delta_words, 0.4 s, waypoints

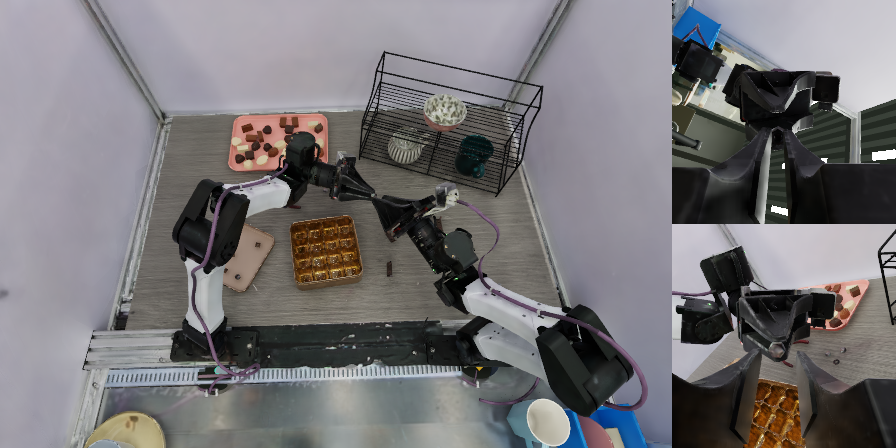R 99 705 416, -53 -18 83, 68 49 54, 30. L 69 720 446, 97 6 -24, 19 -83 53, 12. Camera 939, -1 89 45, 100 1 0

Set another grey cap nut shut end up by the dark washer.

R left 9 down 1 away 6 tipaway 1 open 1 L up 2 away 1 tipaway 0 close 12
